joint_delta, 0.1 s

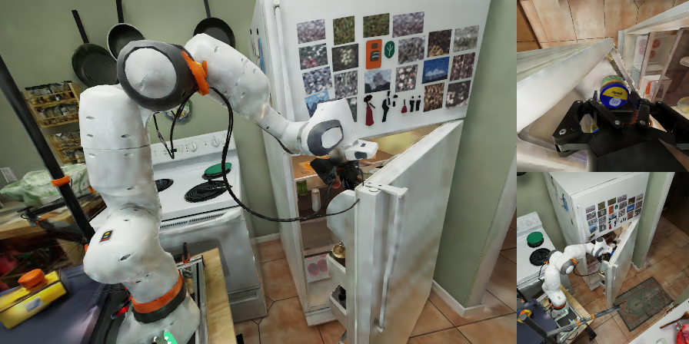R joints 0 12 2 -118 -7 143 24, 636 13 54, 20 -6 -98, 30 95 0, 76. Camera 200 -450 439, 23 90 -36, 94 -31 -16

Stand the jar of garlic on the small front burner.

R500500500500500500500496
